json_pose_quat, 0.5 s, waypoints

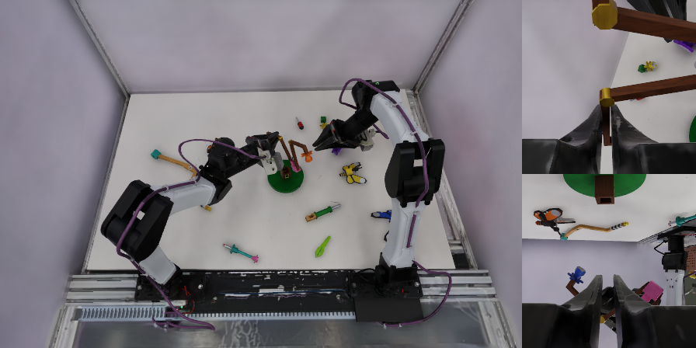R 379 -138 164, -13 59 -80, -98 -21 1, 12. L 380 -7 218, 51 -86 -1, -55 -31 -78, 7. Camera -150 17 968, 48 2 -88, -1 -100 -3
{"right": {"position": [0.379, -0.138, 0.164], "rotation": [0.196, -0.736, 0.599, 0.249], "gripper": 0.012}, "left": {"position": [0.380, -0.007, 0.218], "rotation": [0.052, 0.405, -0.583, 0.702], "gripper": 0.007}}

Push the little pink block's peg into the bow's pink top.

{"right": {"position": [0.378, -0.137, 0.165], "rotation": [0.196, -0.734, 0.599, 0.253]}, "left": {"position": [0.352, 0.038, 0.166], "rotation": [0.120, 0.609, -0.501, 0.603], "gripper": 0.000}}
